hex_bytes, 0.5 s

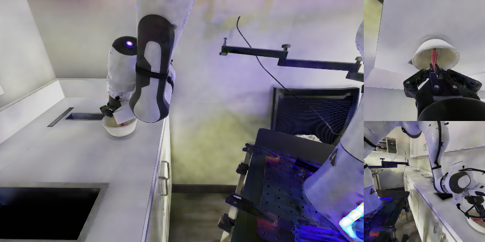R -246 347 591, -36 82 45, -77 2 -64, 12. Camera 412, 0 53 85, 100 0 0

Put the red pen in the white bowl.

803802803800800800FF7
